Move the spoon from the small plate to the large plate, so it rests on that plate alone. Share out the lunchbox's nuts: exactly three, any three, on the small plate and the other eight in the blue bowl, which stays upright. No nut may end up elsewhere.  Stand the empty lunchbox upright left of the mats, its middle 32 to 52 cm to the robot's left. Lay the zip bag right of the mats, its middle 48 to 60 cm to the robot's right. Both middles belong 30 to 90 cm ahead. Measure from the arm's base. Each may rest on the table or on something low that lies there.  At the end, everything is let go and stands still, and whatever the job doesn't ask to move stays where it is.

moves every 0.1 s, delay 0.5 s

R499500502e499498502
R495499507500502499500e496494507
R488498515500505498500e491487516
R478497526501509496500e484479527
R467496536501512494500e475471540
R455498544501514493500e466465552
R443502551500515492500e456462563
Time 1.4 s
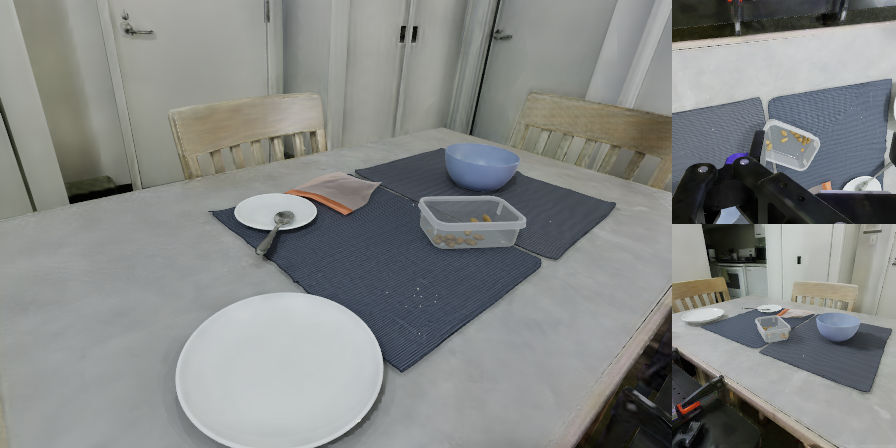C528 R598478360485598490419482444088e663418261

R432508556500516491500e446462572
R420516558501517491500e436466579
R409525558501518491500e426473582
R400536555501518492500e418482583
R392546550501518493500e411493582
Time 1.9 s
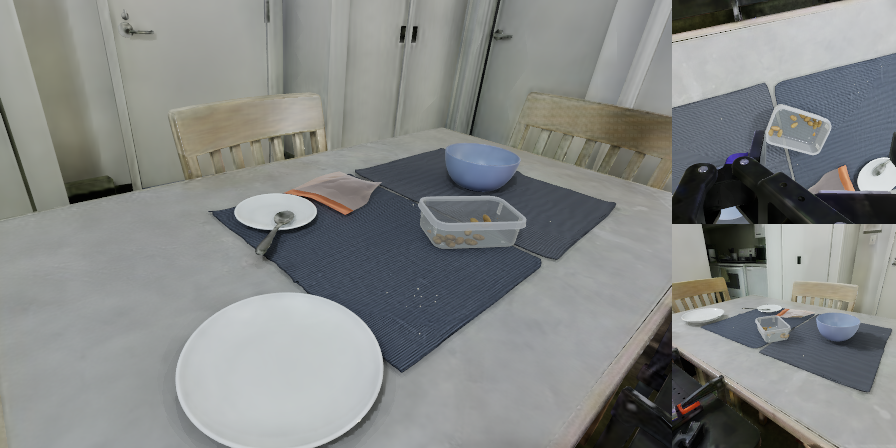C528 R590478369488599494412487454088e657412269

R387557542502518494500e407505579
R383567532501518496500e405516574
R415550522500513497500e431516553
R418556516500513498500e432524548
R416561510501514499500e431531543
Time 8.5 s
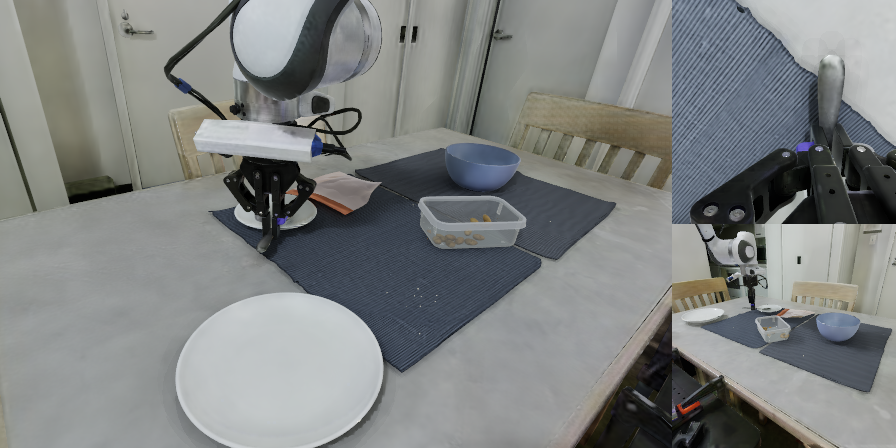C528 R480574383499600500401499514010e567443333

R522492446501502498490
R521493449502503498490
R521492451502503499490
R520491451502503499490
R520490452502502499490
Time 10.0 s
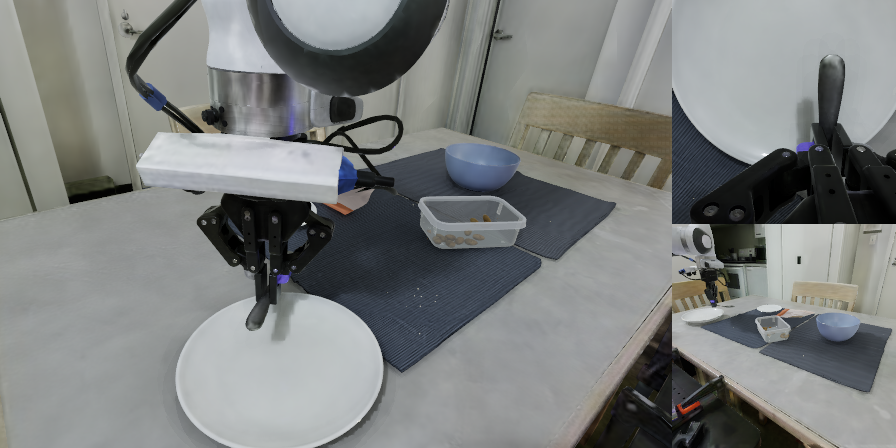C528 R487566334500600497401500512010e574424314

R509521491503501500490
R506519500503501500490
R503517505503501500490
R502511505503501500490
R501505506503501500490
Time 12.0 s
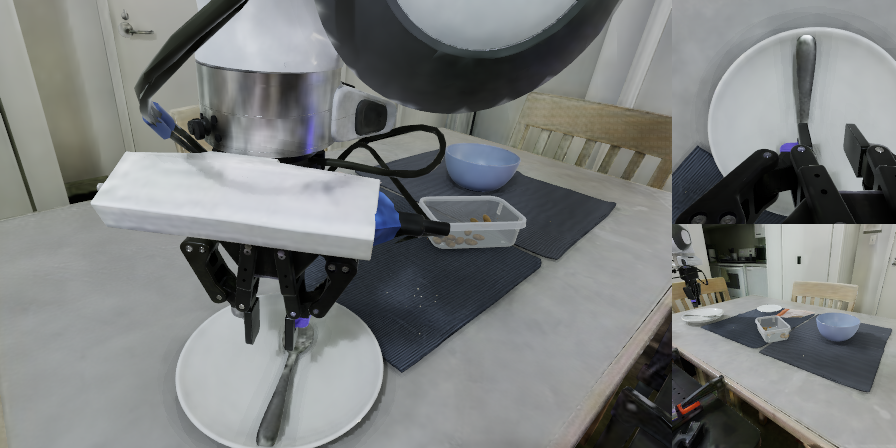C528 R490560317498600500401498513030e579419306

R509498492
R506497492
R505496494
R503496496
R502497499
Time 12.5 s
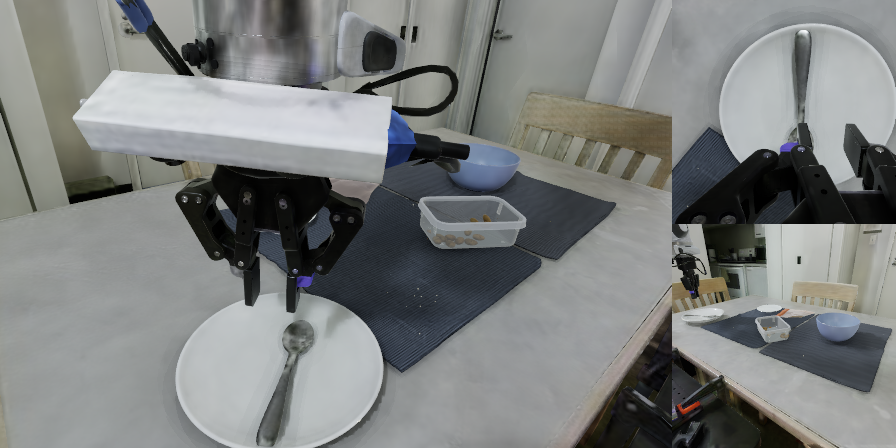C528 R491552318499600501401499513030e585415305

hold
hold
hold
hold
hold
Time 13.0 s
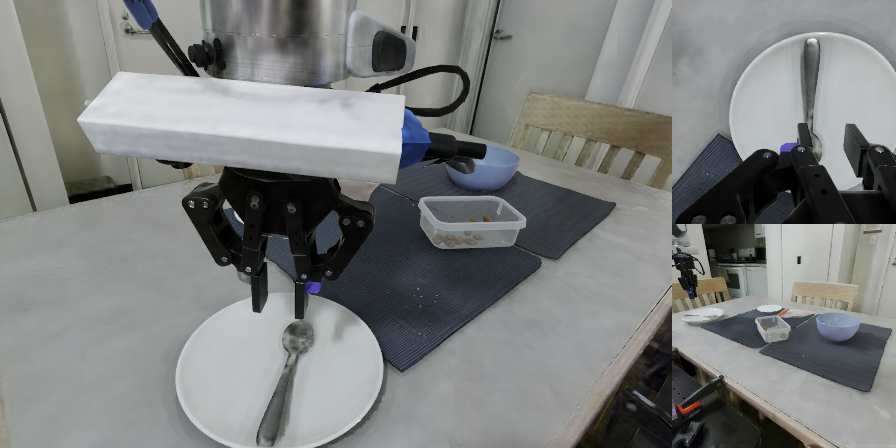C528 R493552316500600500401500514030e586414305

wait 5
R500501506e499501502
R505501522e501500507
R512502546500499500500e504500514
R523502574500498500500e508498522
R536502597e514497528
R550501611e519496532
R563500616500498501500e525494532
R575499615500497502500e530493531
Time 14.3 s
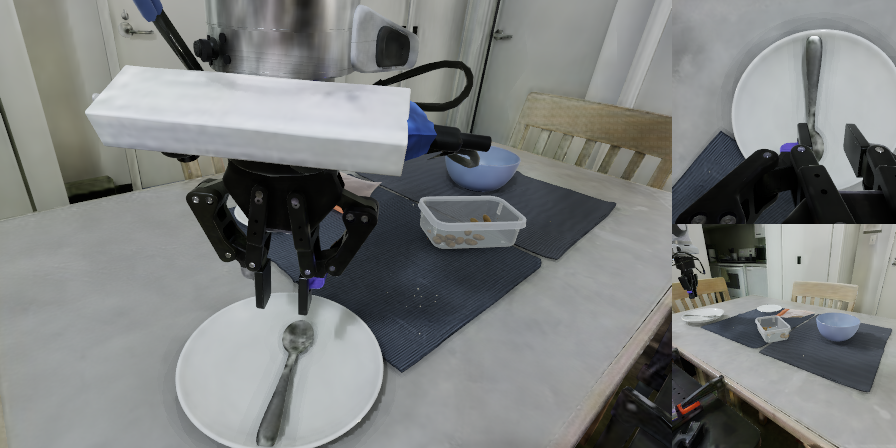C528 R494552319500600500401500514030e587414307

R584498608501497502500e533493528
R589498597501497502500e535493524
R591498584502497503500e535493519
R586498569502497503500e533493514
R577498553502497503500e529494509
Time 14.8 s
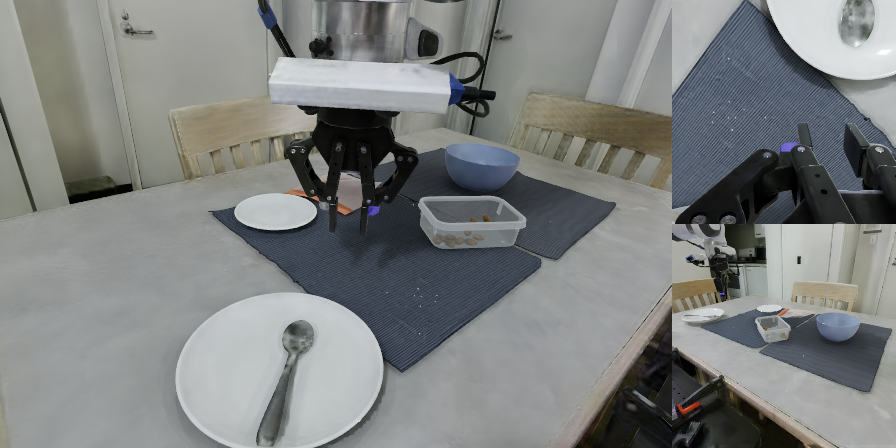C528 R510553357502600499401502513030e591413317

R561497538502498502500e523495505
R540497523502498502500e516495501
R519496511502498502500e509496498
R505497503502499502500
R498497501503499502500
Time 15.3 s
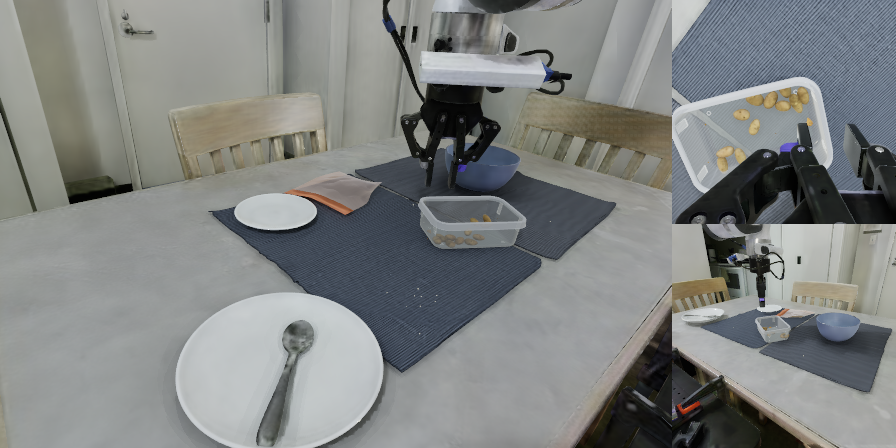C528 R546554393502600498401502511030e603412327

R498497501503499502500
R498497501503499502500
R498497501
R498497500
R499498500
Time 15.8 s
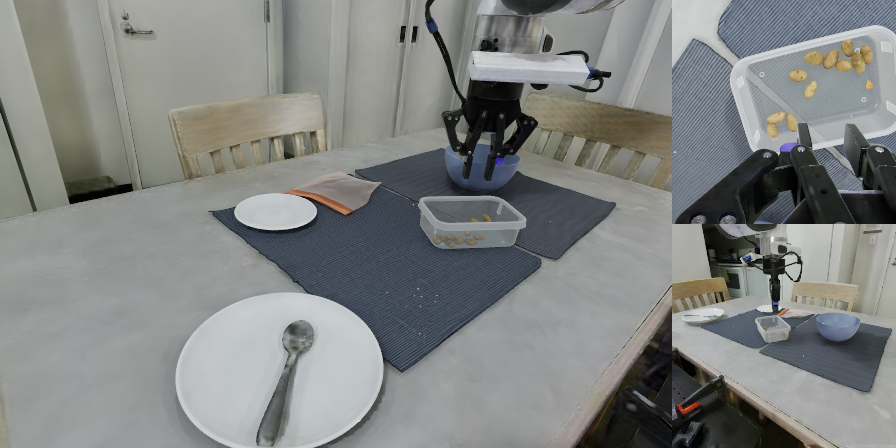C528 R559554401502600497400502509030e608411329

hold
hold
hold
hold
hold
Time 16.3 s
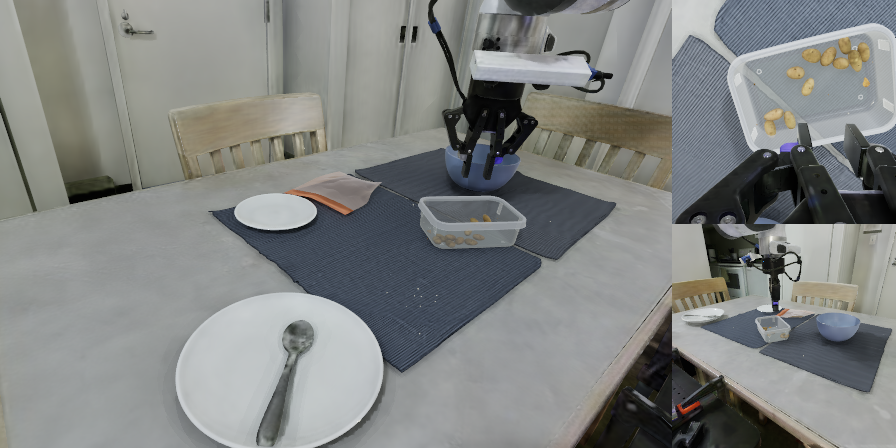C528 R559553401500600499400500509030e608410328

R500508499500496500500
R500516498500492500500
R501529495499486499500
R501539494499481499500
R500543496499483499500
R500543498500487499500
R500539501500492500500
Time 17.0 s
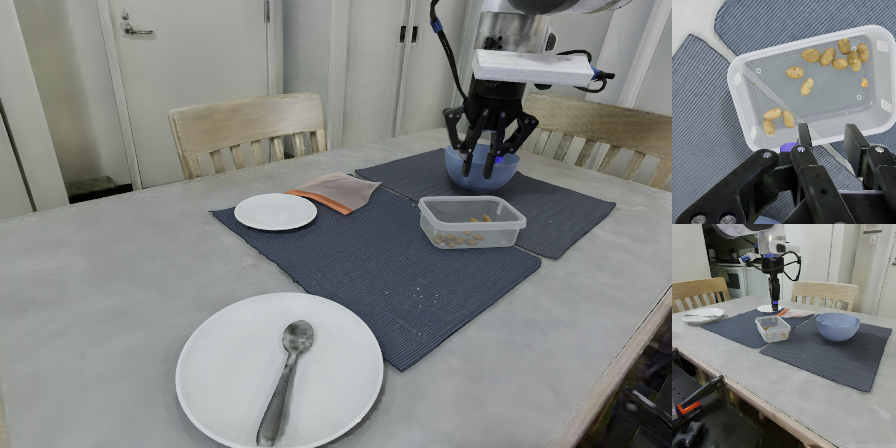C528 R559553401500600500400500506030e608410328

R500534503500495500500
R500528504
R500523504
R499519505
R499515506
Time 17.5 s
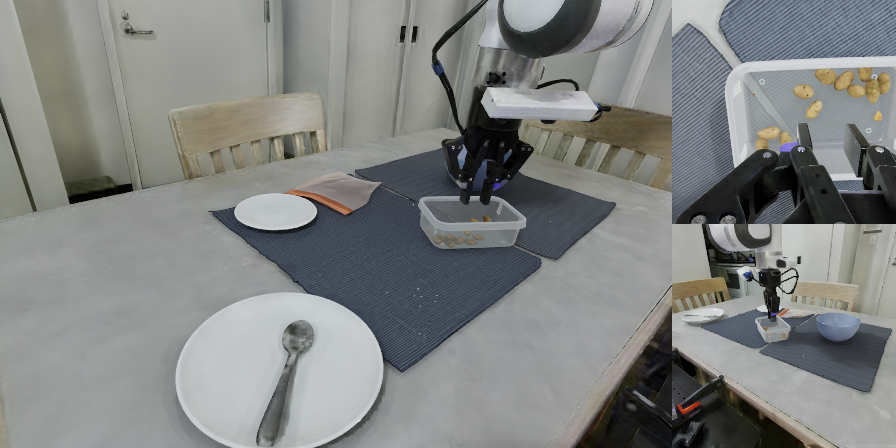C528 R560564398500600500401500488030e605414333

R499514506
R499514506
R498513506
R499514506
R499515506
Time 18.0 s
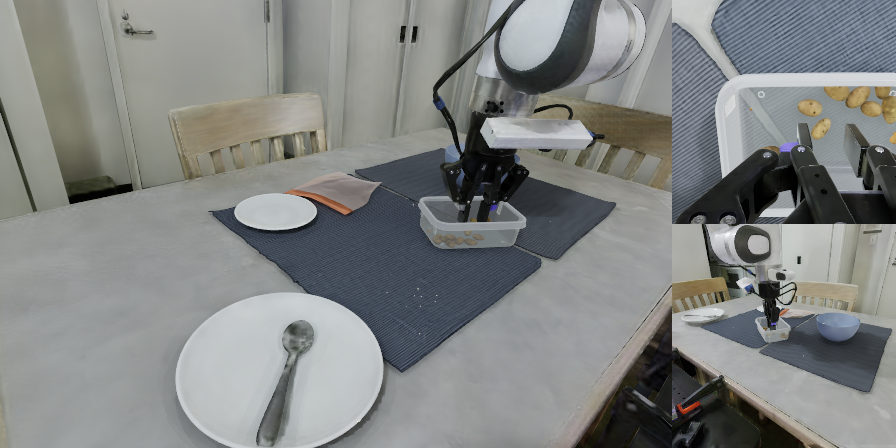C528 R560572397499600500401499486030e601418337

R499514506
R498512506
R498510507
R498508507
R498507507
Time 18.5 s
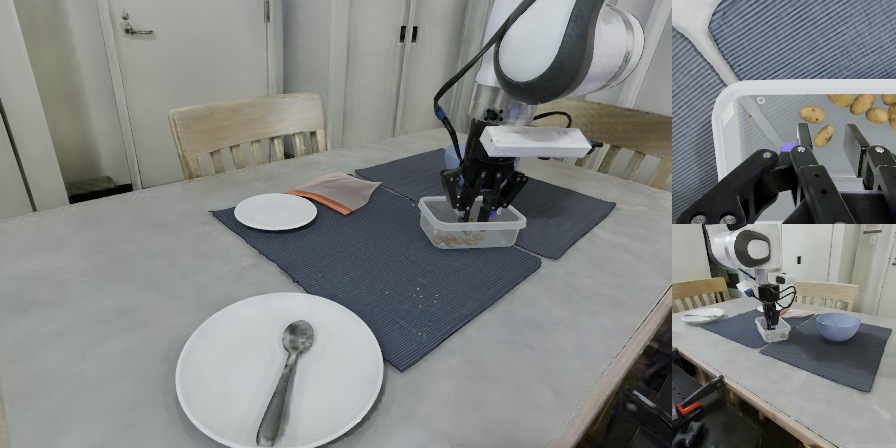C528 R560575396499600500401499486030e601419339

R498507507
R498507506
R499505504
R499503502
hold
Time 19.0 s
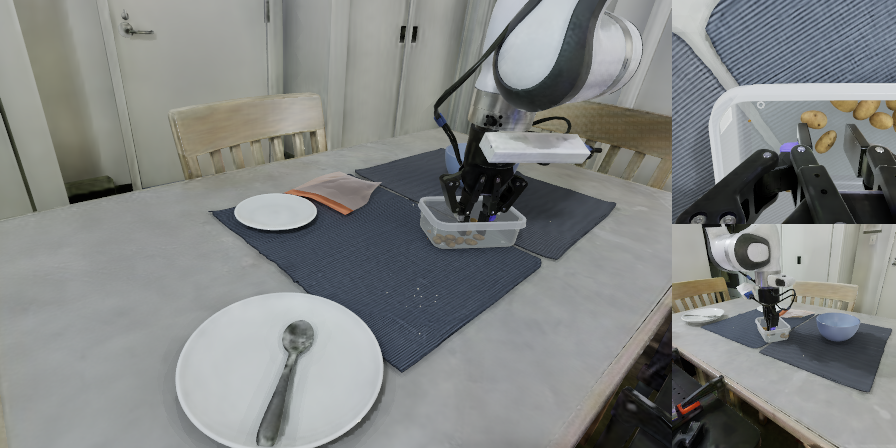C528 R560576396499600500401499486030e600420340

R500502498
R500501498
R500501498
R500501498
R500501498
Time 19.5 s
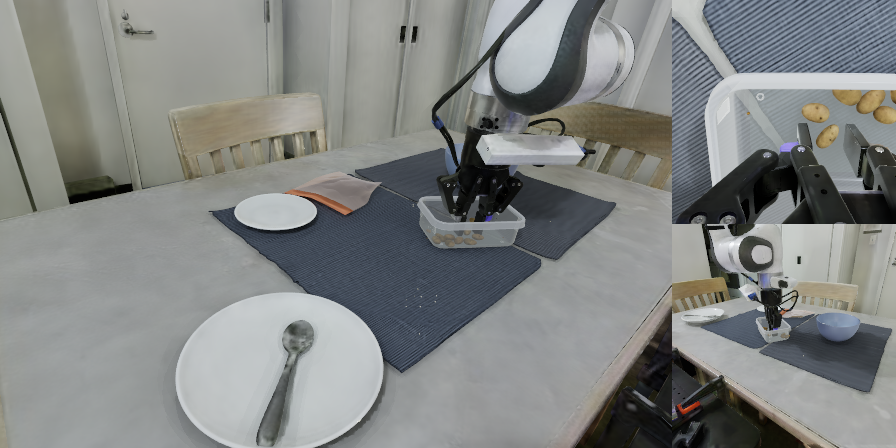C528 R560578398499600500401499484030e600421342

R500501498
R500501498
R500501498
R500501498
R500501498499500499470
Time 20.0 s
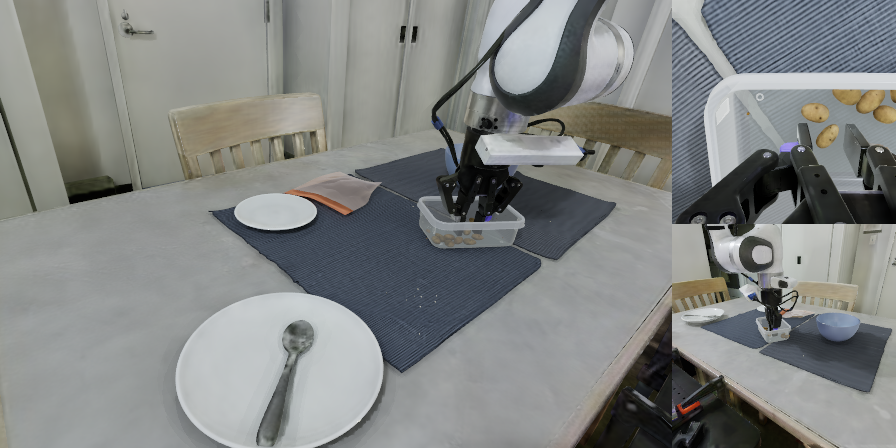C528 R560578398499600500401499485030e600421342

R500501498499500499470
R500501497499500499473
R501501497500500499482
R502501498500500499486
R502501498500500499486
R502490498500500499486
R502480498
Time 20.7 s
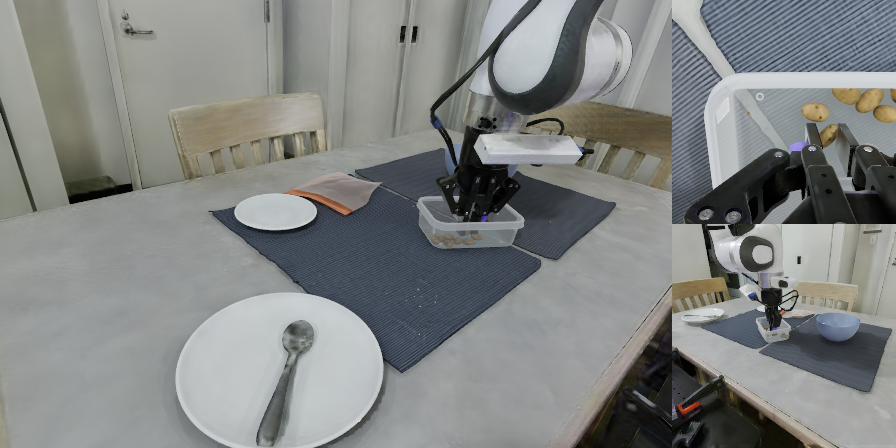C528 R560578398500600500401500485016e600421342

R502461498
R502443500
R501435503
R502434502
R502450500
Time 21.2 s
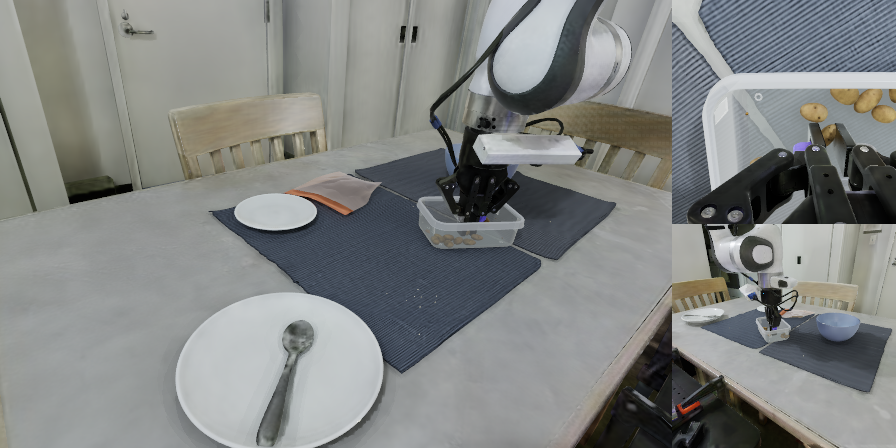C528 R560577398500600500401500485014e600421341

R503467497
R503480495
R503487495
R502488496
R501487498
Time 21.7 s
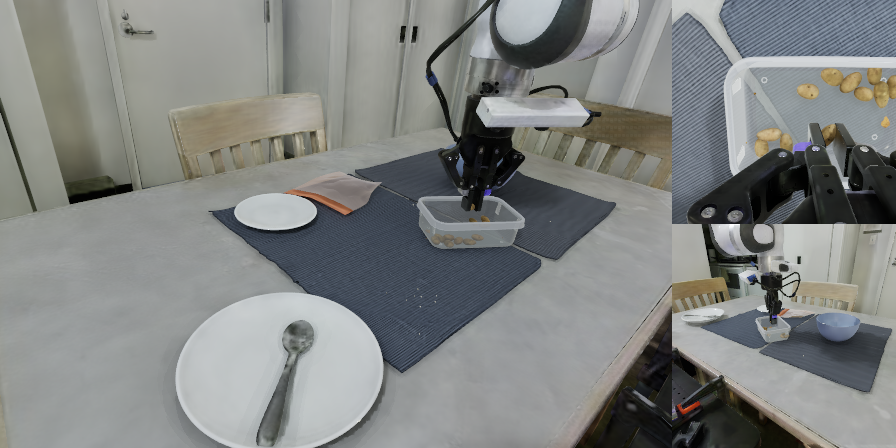C528 R559565399502600499401502485014e604415335

R500489499
R500492499
R500497499
hold
R499503501
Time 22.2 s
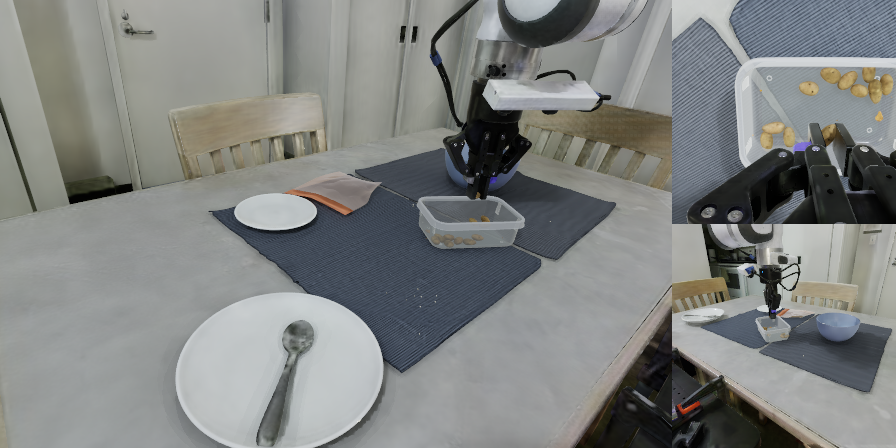C528 R560560398502600499401502485014e606412331

R498503502
R498503502
R498503502
R498503502
R498503502
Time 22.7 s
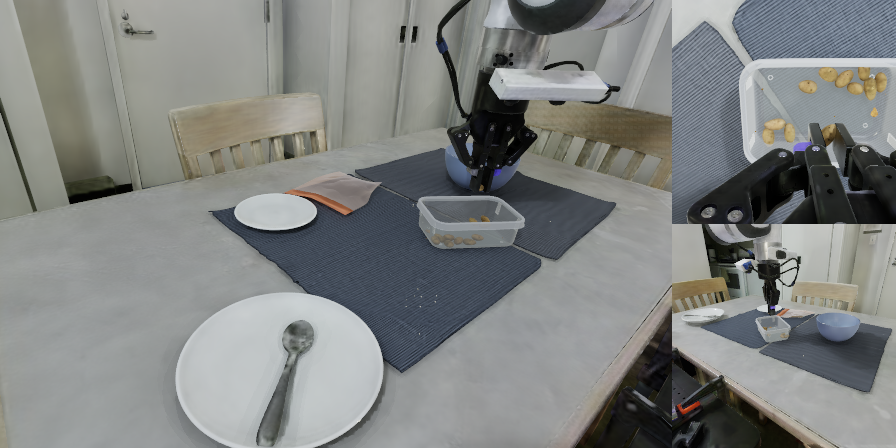C528 R560557397501600500401501486014e608411329

R498503502
R498502503
R498501503
R498500503
R498500503
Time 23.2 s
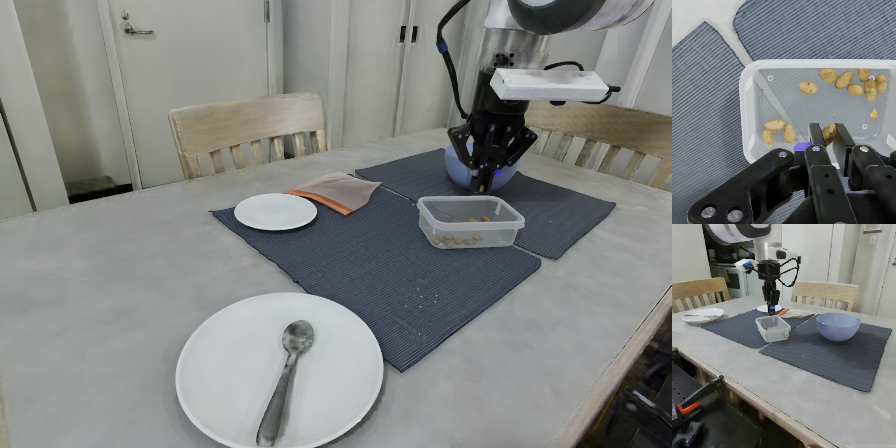C528 R560557397501600500401501485014e608411329

R499500502
hold
hold
hold
hold
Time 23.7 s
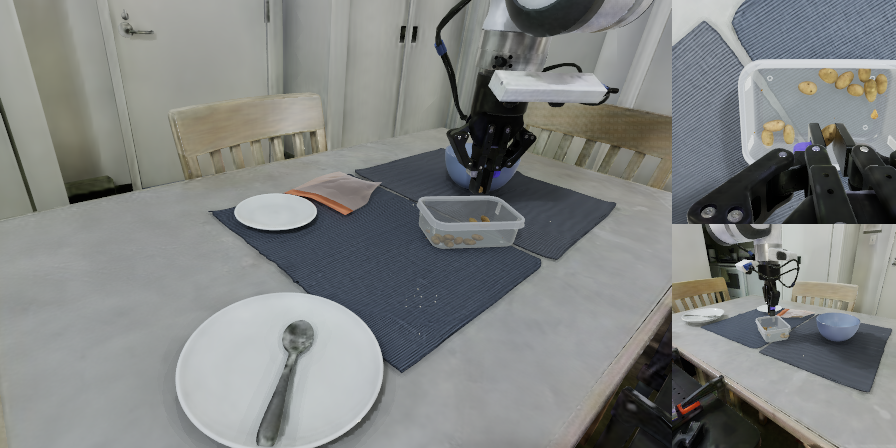C528 R560558398501600500401501485014e607411329

R496500502e499501501
R485501506e493505506
R468502512500499501490e485510512
R448504518e475518518
R430507521499499500490e464526523
R415511521e455535526
R405515518497500497490e448543526
R399519514497500497490e443549524
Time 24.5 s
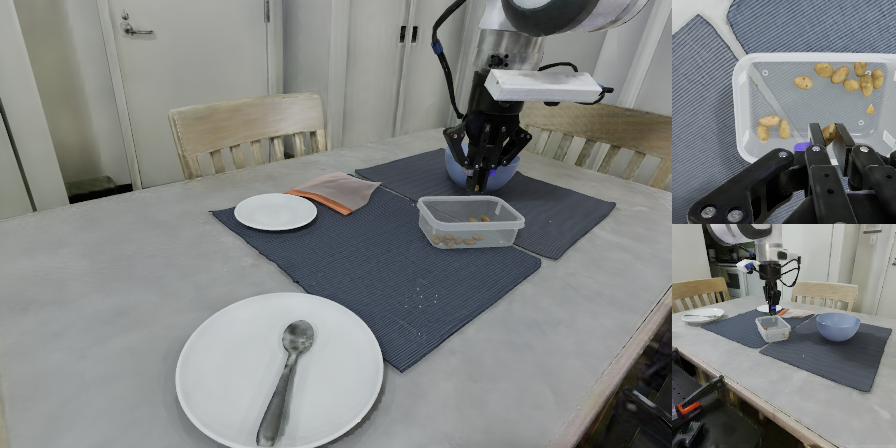C528 R558558399500600500401500485014e606412330

R397522508498500497490e442555520
R400524502499500497490e442558515
R407525497499500496490e446559509
R417523493499500496490e451557505
R431521492500501496490e458552501
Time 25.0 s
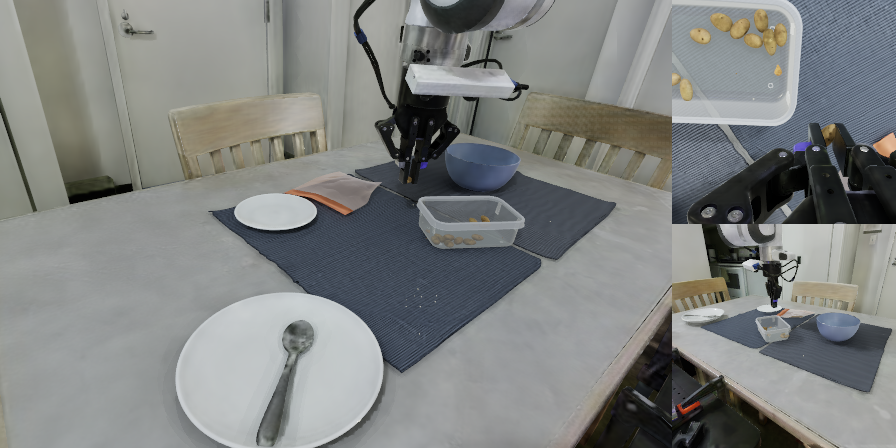C528 R529559404497600501402497480014e594421336

R447517494500502496490e467543499
R467512498500502496490e477532499
R485507504500503496490e487520500
R498503508501503497490
R505500509501503497490
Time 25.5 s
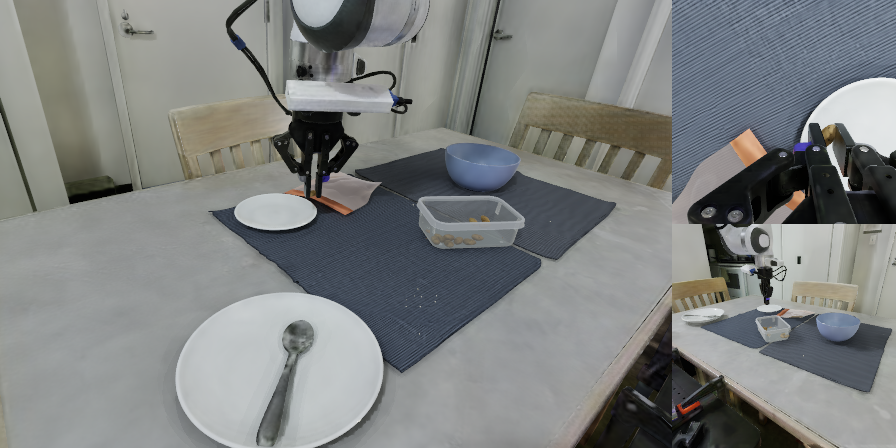C528 R492566400497600499403497476014e576438339

R507499507500503496490
R507499505500503497490
R507499504500503497490
R506500503500503497490
R504500502500502498490
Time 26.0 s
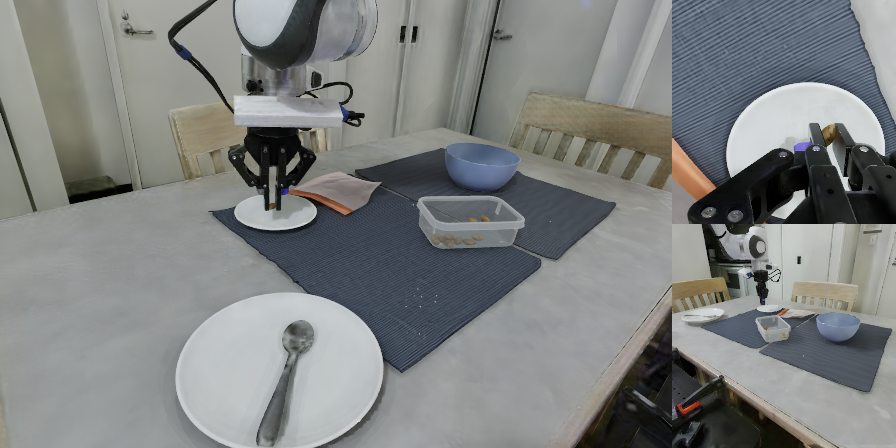C528 R479570397497600499403497475014e568447339

hold
hold
hold
hold
hold
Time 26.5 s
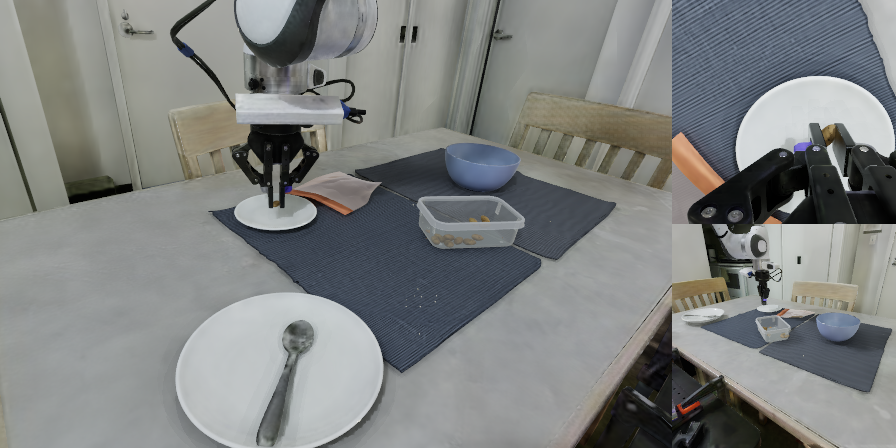C528 R481569399499600499403499477014e568448339

hold
hold
R501505502
R501511503
R501515503
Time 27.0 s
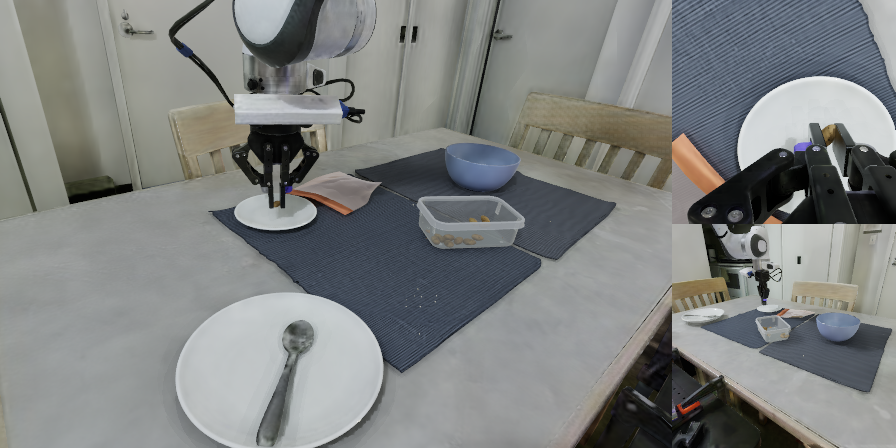C528 R481569399500600499402500478014e568448339

R500517503
R499516503
R497514504
R496509504
R496506504
R496503504502499502517
R496502504502499502517
R496501504502499502517
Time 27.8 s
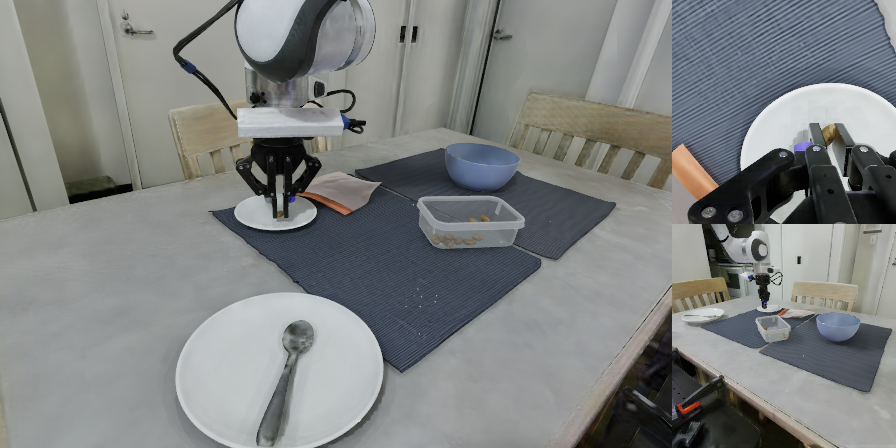C528 R482574399502600498402501478014e567451340

R496502504502499502509
R497490503
R499478502
R500456501
R502438499
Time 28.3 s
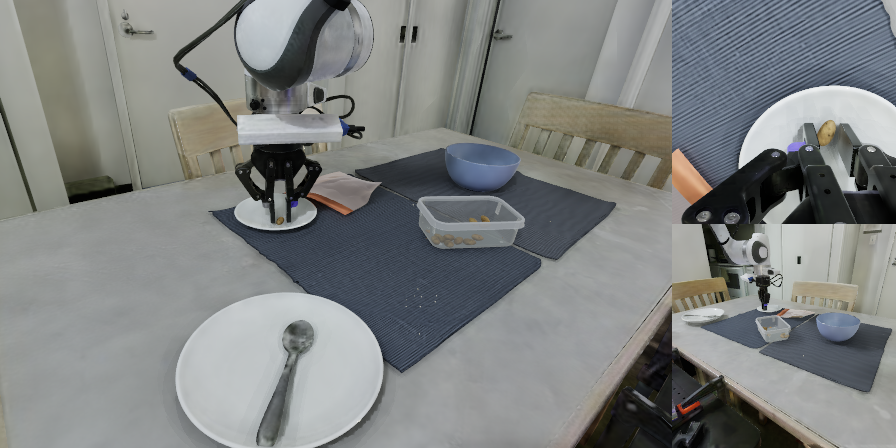C528 R482576399502600498402501478026e567452340

R506434497
R510437494
R512458492498499497500
R513478491498499497500
R513493491498499497500
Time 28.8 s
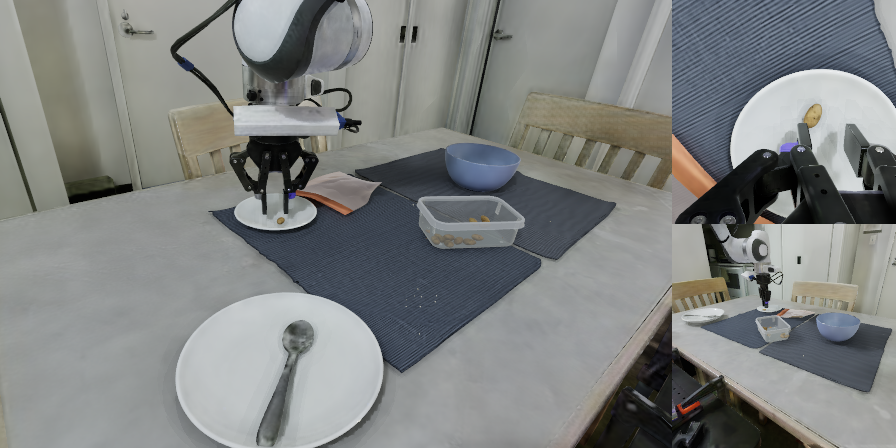C528 R479571401499600501402499478030e567450340

R513499491498499497500
R513499491498499497500
R511498492
R510496493
R507495495
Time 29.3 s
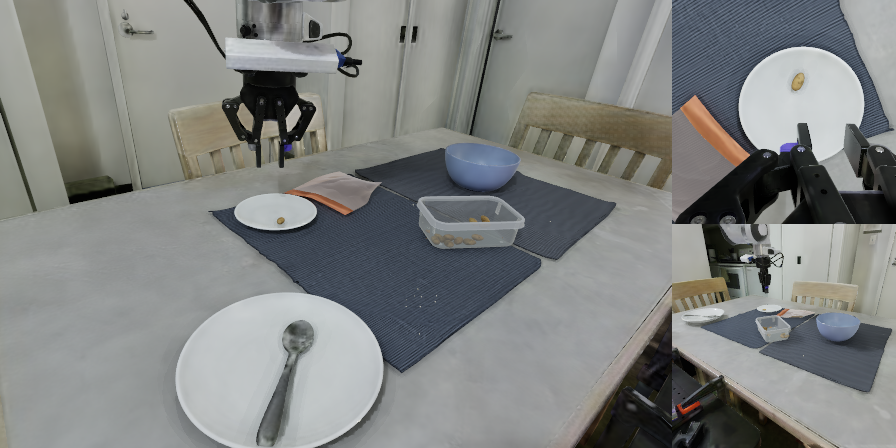C528 R478554402498600501402498478030e570442337

R505495496
R502496498
R501499499
R499501499
R499502500
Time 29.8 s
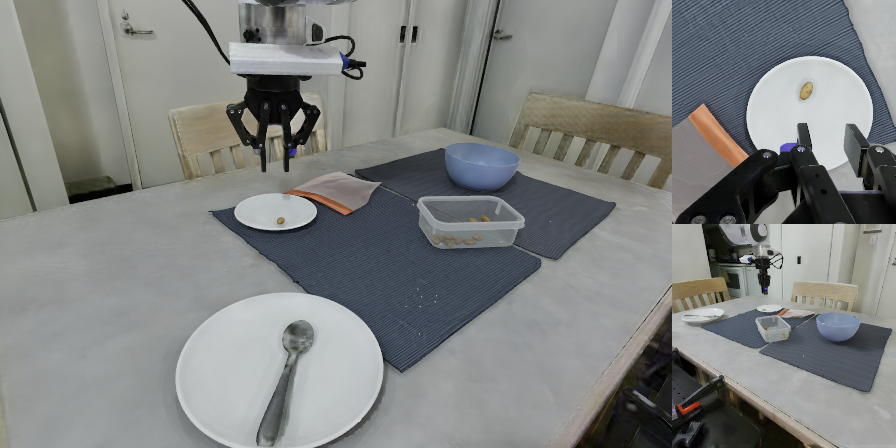C528 R480555401500600500402500478030e571442337

R498502500
R498501501
R497501501
R497501501
R497501501
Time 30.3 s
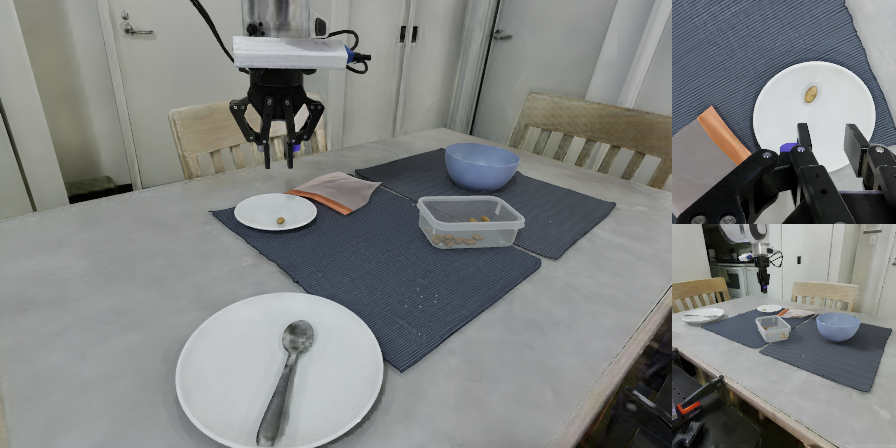C528 R482553400501600500403501478030e572440337

R498501502
R498501502
R498501502
R502501504e502499501
R512500508500502501500e507494502
R528499514500504501500e514486504
R549498520500507501500e524475504
R569496522501508501500e535464502
R586494519501510501500e544455498
R599492511501511501500e551449493
R608491501500511501500e555447487
R611491491500511501500e557447480
R610492482501511501500e557449475
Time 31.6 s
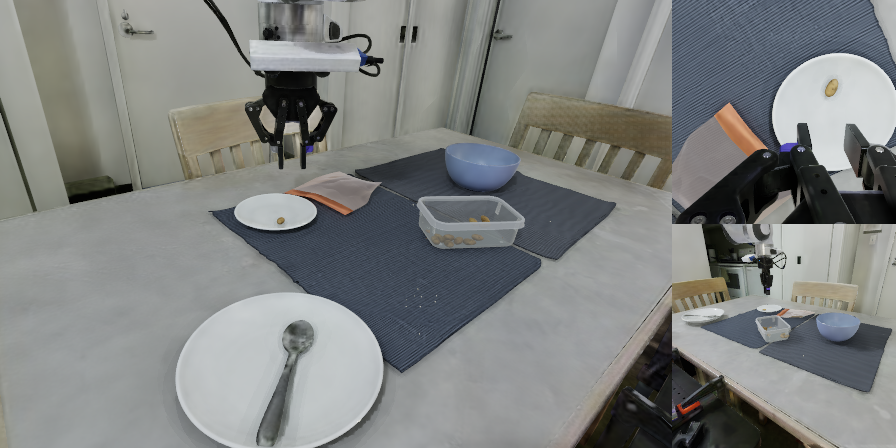C528 R489554404501600499402501482030e575438338

R604493474501511502500e554454471
R595494469501510502500e549459468
R581494468502509502500e543466468
R563494471502507502500e535473471
R543493477502505502500e525480476
